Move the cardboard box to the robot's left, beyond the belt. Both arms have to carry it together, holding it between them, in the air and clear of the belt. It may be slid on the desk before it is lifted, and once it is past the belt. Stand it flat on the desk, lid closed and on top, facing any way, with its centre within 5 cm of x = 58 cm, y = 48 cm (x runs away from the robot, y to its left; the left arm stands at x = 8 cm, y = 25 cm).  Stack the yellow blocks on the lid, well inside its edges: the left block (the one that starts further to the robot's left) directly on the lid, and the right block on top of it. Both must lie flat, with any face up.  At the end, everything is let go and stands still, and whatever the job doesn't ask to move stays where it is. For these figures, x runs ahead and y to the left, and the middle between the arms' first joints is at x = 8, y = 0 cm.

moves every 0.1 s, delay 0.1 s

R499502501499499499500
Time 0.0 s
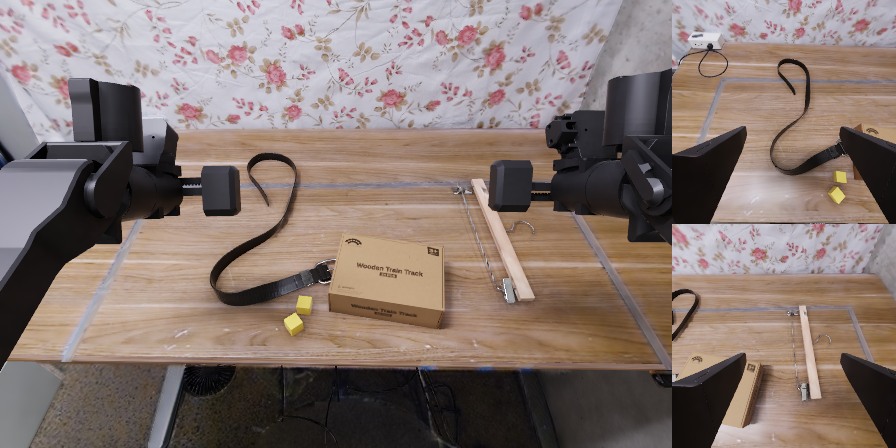C547 R571590351501564577600502497087 L446593351500566576600499501087

R498506502497496497500
R497512503494492495500
R494519505491488492500
R492524505488484490500
R490528505487481489500
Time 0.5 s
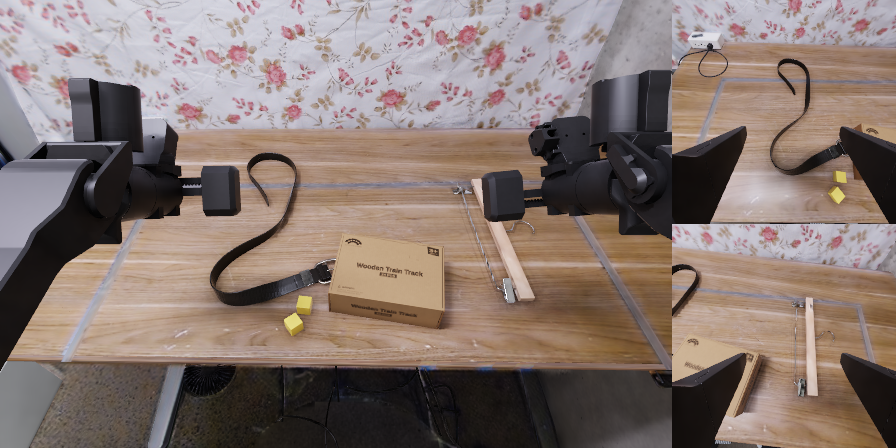C547 R569597353496573568599492513087 L446593351500566575600499501087

R489531505486477489500
R489534504485475490500
R488534502485473491500
R488534500486473493500
R488534499486472494500
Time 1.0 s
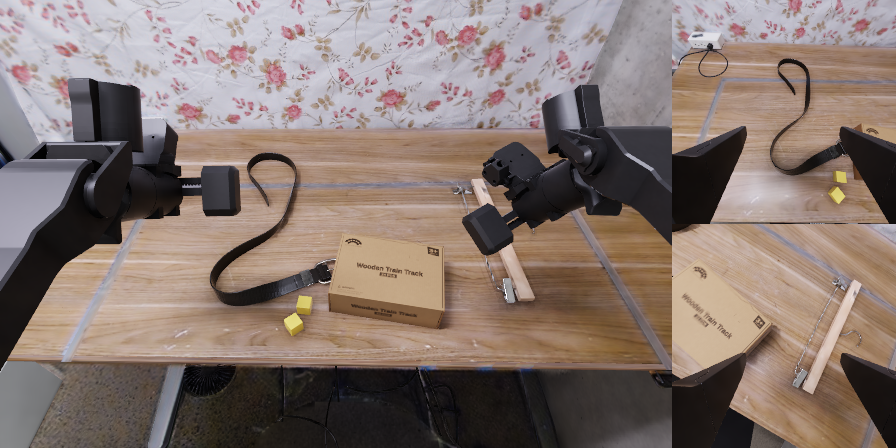C547 R563614354484589543581486557087 L446593351500566575600499501087

R488531498487473496500
R488528496489474498500
R490525495491477499500
R491521496492480500500
R493517497493483501500
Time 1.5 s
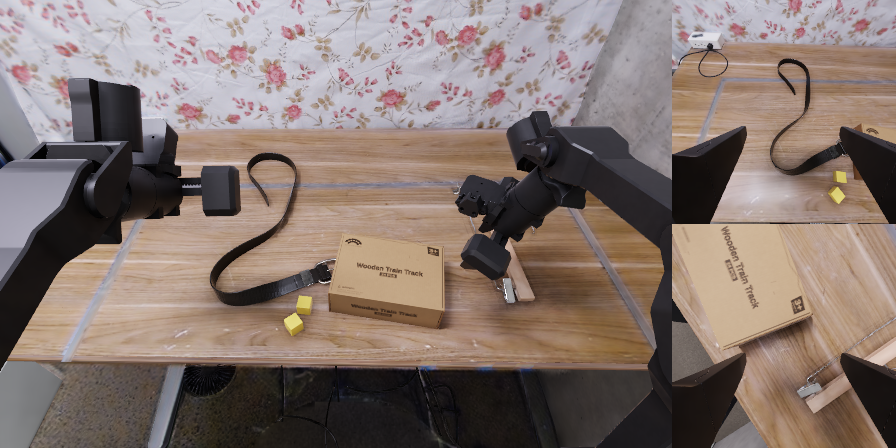C547 R557629351474595515547499588087 L446593351500566575600499501087

R495512497495487501500
R497506498498493501500
R498502500
hold
hold
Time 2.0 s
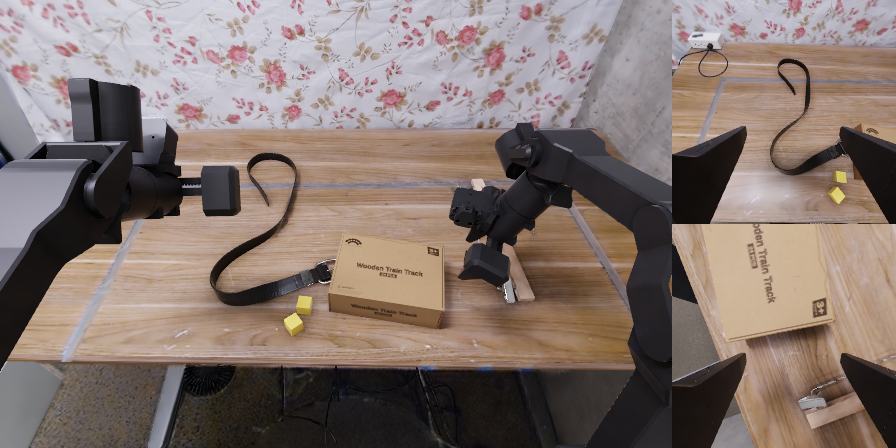C547 R556632350472595509539503592087 L446593351500566575600499501087

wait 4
L501501500
L503502502499499497500
L505504504498498494500
L508506506497496492500
L511509507495495490500
L514511508494494488500
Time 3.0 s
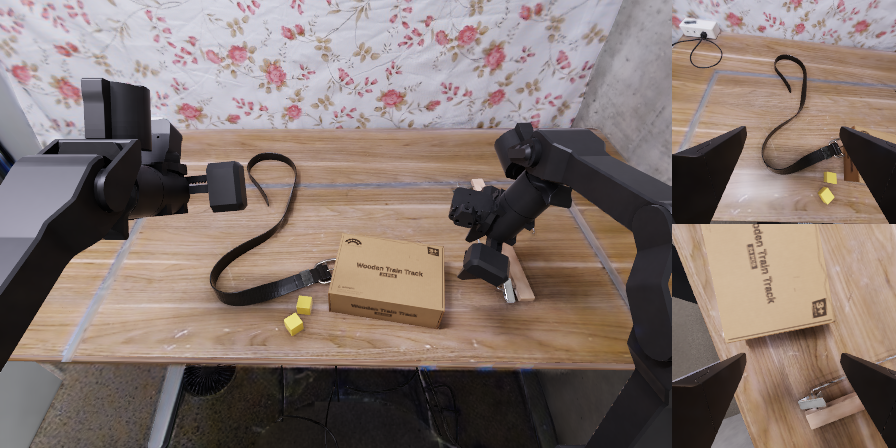C547 R556632350471595509539503592087 L450595353503569572599489506087

L516513509493492486500
L518516510492491484500
L520516510492490483500
L522519509490489483500
L524519509489488483500
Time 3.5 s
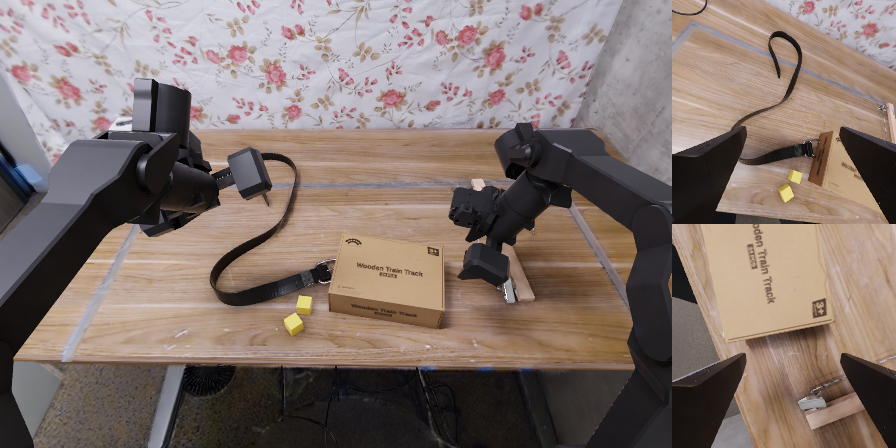C547 R556632350471595509539503592087 L459604357510577563590466526087

L525521508488487483500
L526522508487486483500
L527523507487485483500
L527523505487485484500
L526524504486485486500
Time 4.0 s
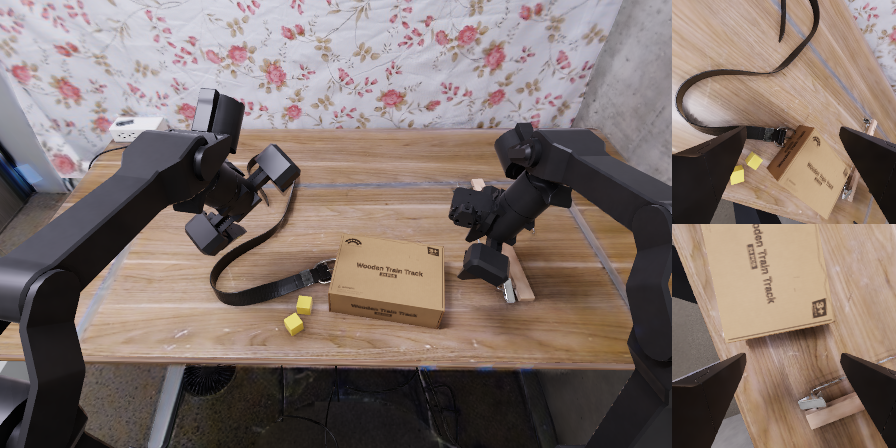C547 R556632350471595509539503592087 L474617360519586547566453559087

L526524503486485487500
L525524502486484488500
L524523500486484489500
L523521499487485491500
L521521499488486492500
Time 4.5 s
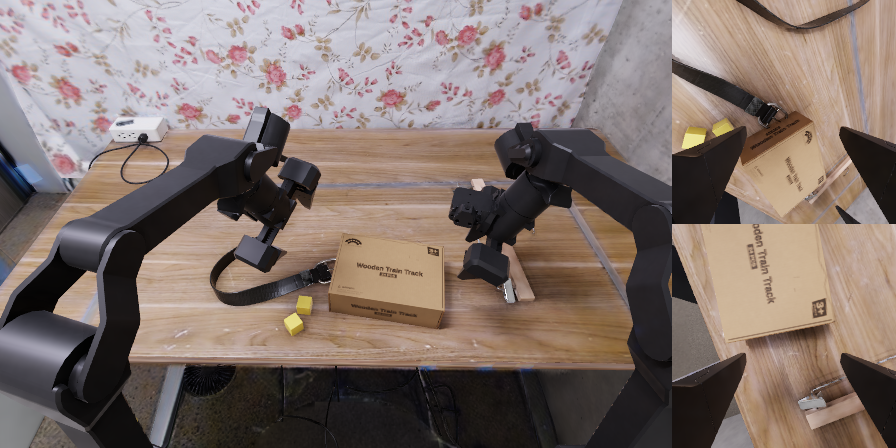C547 R556632350471595509539503592087 L485627360524591533540460582087

L518519498489487494500
L516517498490489495500
L514514498491491496500
L512511498493492496500
L508508498495494497500
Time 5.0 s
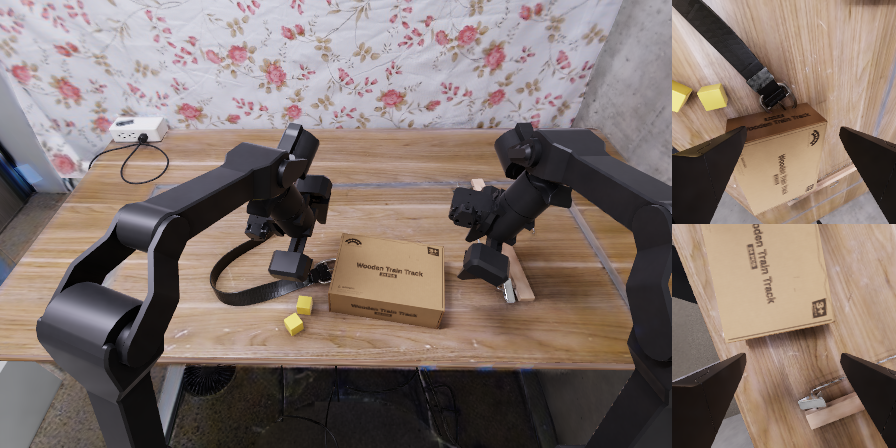C547 R556632350471595509539503592087 L493635359526594522521472594087

L505504499498496499500
L502501500
hold
hold
hold
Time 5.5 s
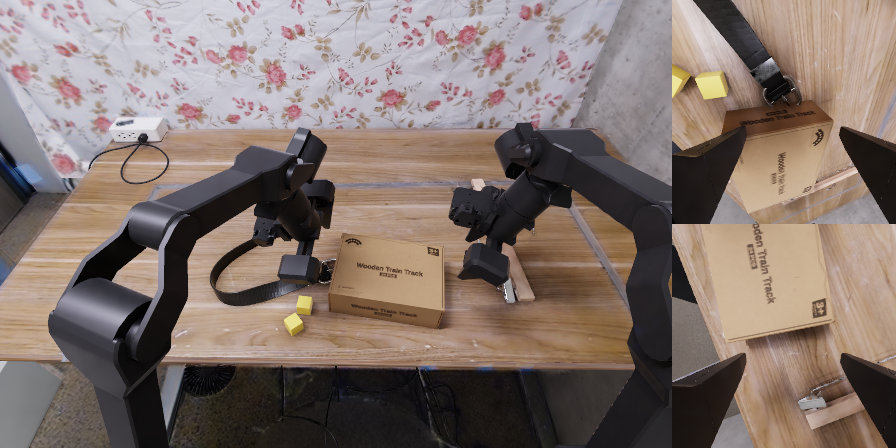C547 R556632350471595509539503592087 L495636359526594521518474595087

hold
R501505499500500500460 L501506501500500500463
R502509499500500500460 L502512500500501500463
R502513498500500500460 L502516499500501500478
R501510498500500500460 L502512499
R502510498500500500472 L501512500499500500508
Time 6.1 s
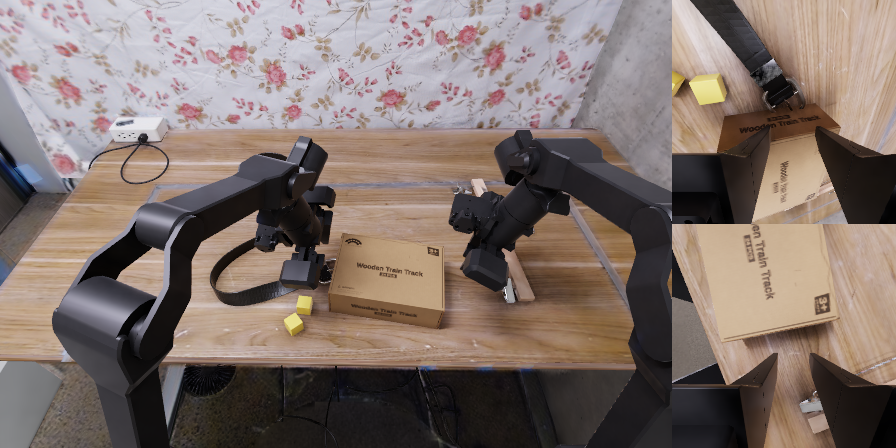C547 R556636350471595509539503592016 L495641359526594521518473595054

R502512499500500500484 L502513500
R503514499 L502515499
R502514498 L502516499
R502513498 L502514499500501500500
R502514498 L504510499
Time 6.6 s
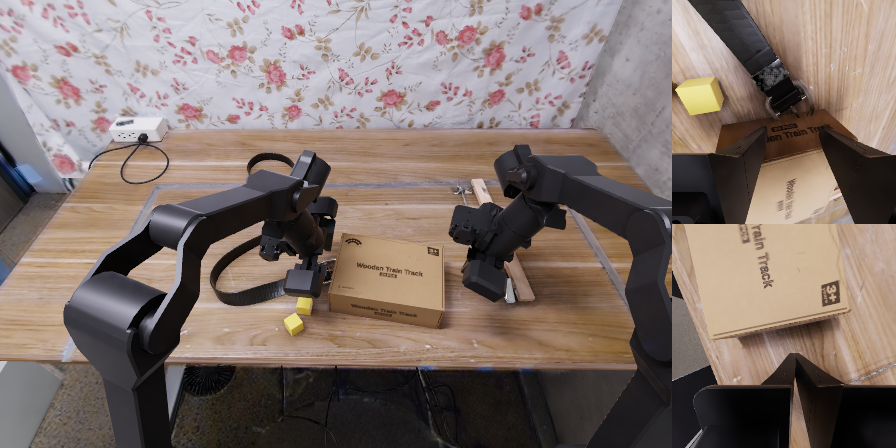C547 R557643349472595510539502592000 L496648358526594521518474595048

R502515498 L505507499
R502515498 L506505499
R503515498500501500500 L506505498
R502510499 L504503499
R500509499 L507502498
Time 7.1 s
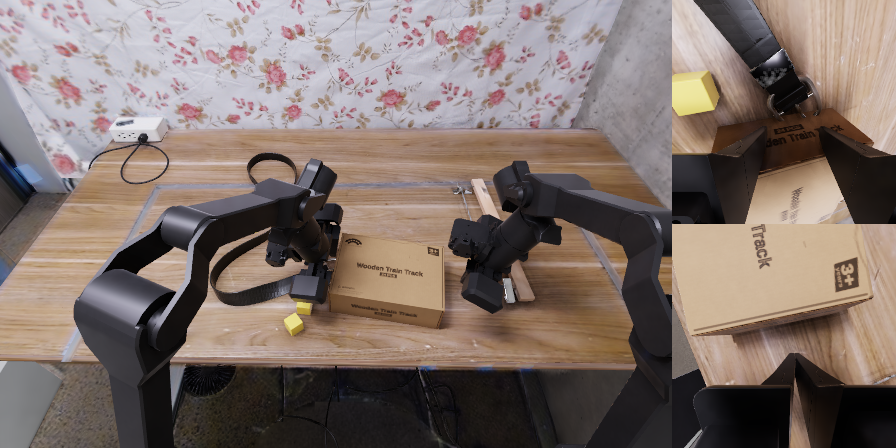C547 R558649348472595510540502592000 L499650358526594521519474595048

R498510499 L512502497
R498508499 L511500497
R495504500 L511500497
R492502501 L512500497
R494501501 L510500498
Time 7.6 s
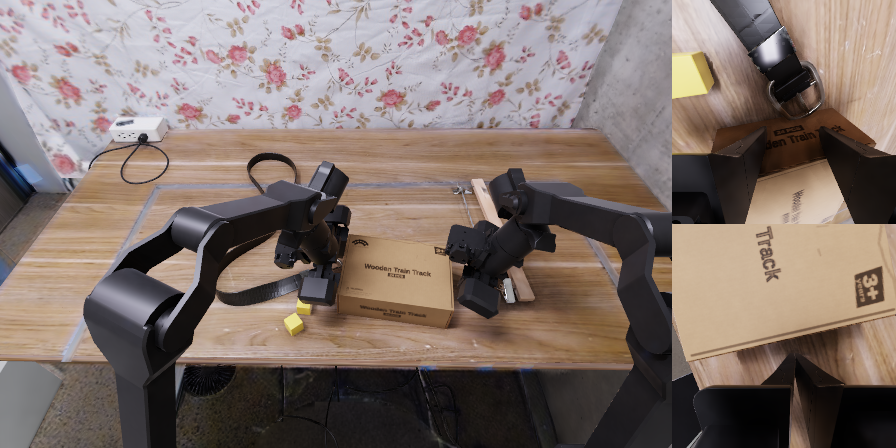C547 R556651348472595510540502592000 L503650357525594521519474595048

R494501501 L510500498
R491500502 L514500497
R492495501 L511496497
R494491500 L509490497
R494487500 L508486497
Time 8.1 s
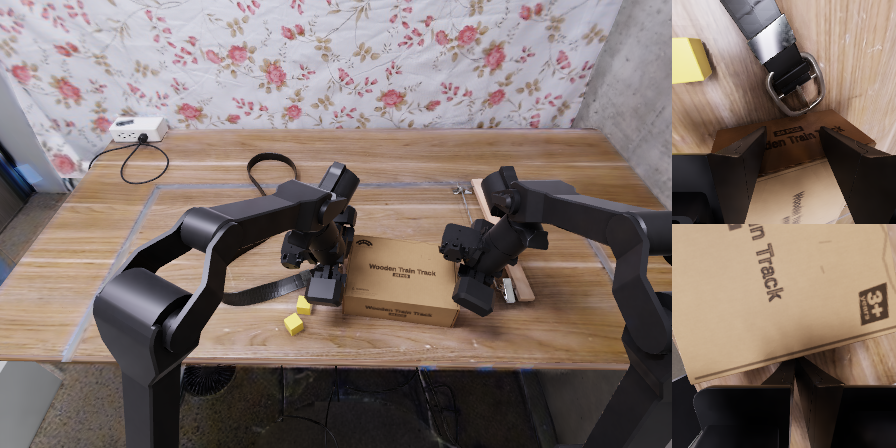C547 R557650349476597510541501591000 L504649357522595521518475595049

R493484500 L508483498
R493482500 L508482498
R493482500 L508483498
R494485500 L507484498
R493485500 L507485498
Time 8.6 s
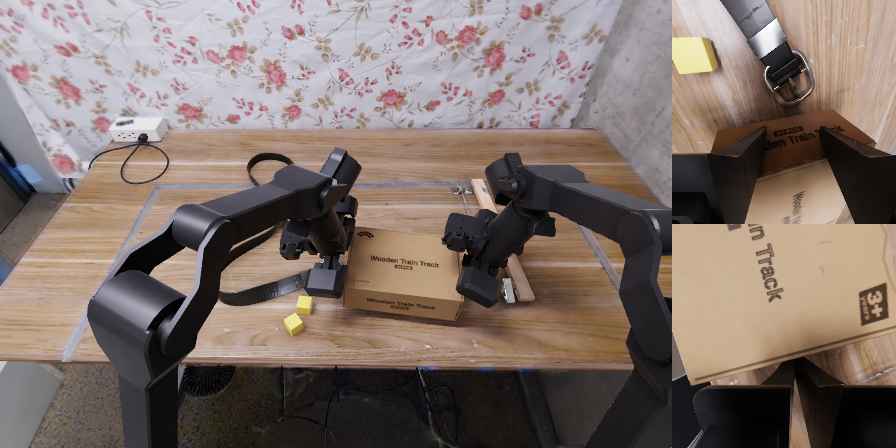C547 R557644349476597510542501591000 L504643357522595521518475595049

R493484499 L508483498
R493483500 L508482498
R493482500 L508482498
R493483500 L507482498
R493488500 L508488498
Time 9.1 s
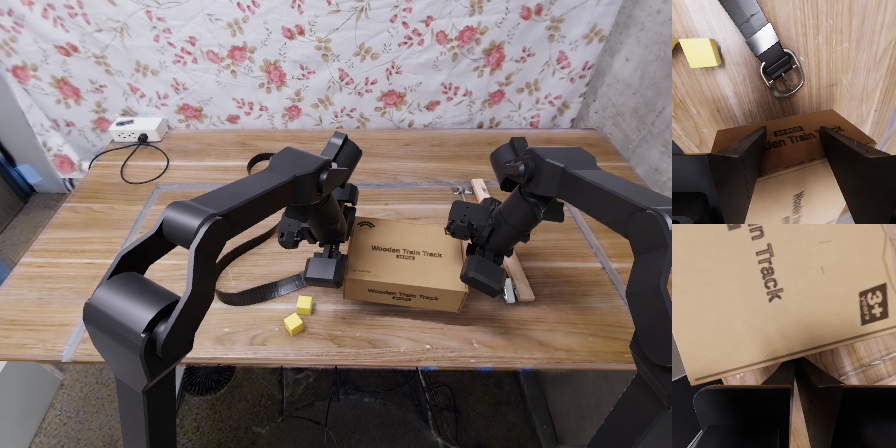C547 R557636349476597510542501591000 L504636357522595521518475595049

R493494499 L508494498
R493498499 L507497498
R493498499 L507498498
R493498499 L507498497
R493498500 L507498497
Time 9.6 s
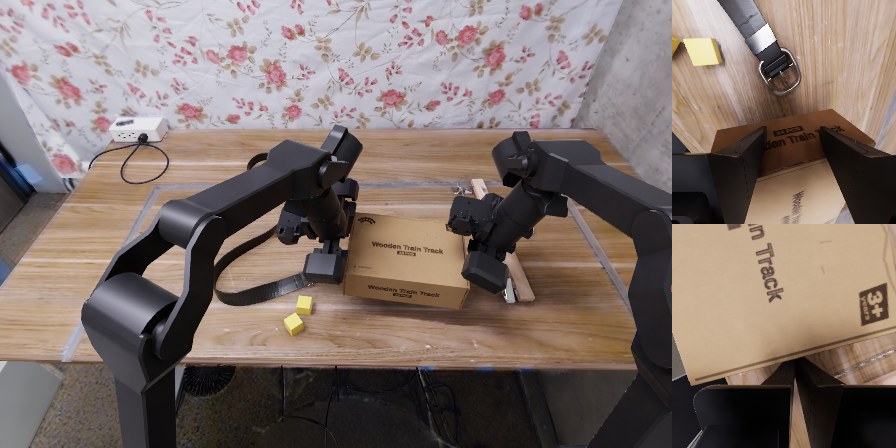C547 R557635349476597510542501591000 L504634357522595521518475595049

R493498500 L508498498
R493498500 L508498498
R493498500 L508498498
R493498500 L508498498
R493498500 L507498498
R493498500 L507499497
R493498500 L508498498
R493498500 L508498498
R487498500 L502498498
R481498500 L495498497
R478498500500498502500 L492498497
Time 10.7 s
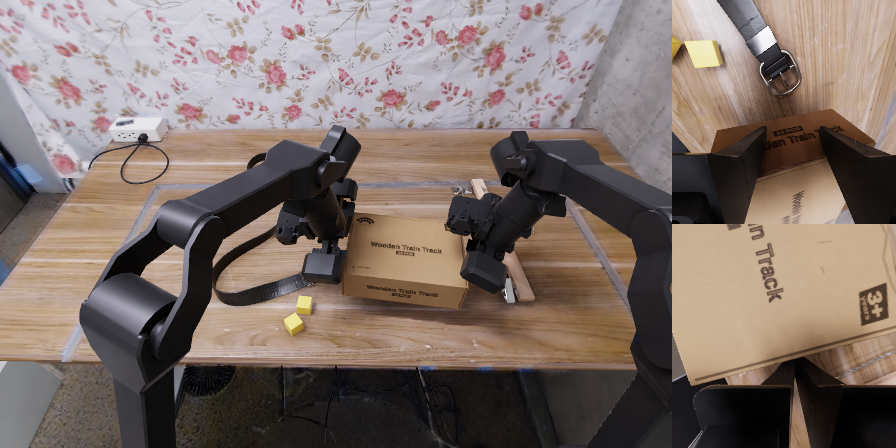C547 R554635349476597510541501591000 L501634357522595521518475595049

R484498499500498502500 L498498497
R484497500500498502500 L498498497
R481498500500498502500 L495498497501501498500
R478498500500498502500 L492498497
R479498500500498503500 L493498497500501498500
